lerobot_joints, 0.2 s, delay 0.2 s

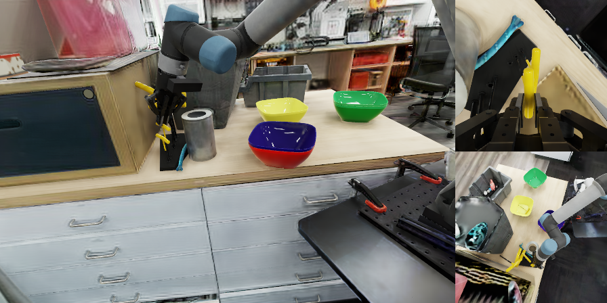R joints -153 -58 89 -143 -80 188, 581 496 167, 26 32 -91, -39 90 20, 11. Camera -99 562 397, 81 -32 -48, -40 -91 -8
{"j1.pos": -152.7, "j2.pos": -58.4, "j3.pos": 89.3, "j4.pos": -143.1, "j5.pos": -80.4, "j6.pos": 188.1, "grip.pos": 13}

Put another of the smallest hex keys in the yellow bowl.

{"j1.pos": -152.6, "j2.pos": -63.0, "j3.pos": 88.0, "j4.pos": -136.7, "j5.pos": -80.6, "j6.pos": 187.2, "grip.pos": 0}
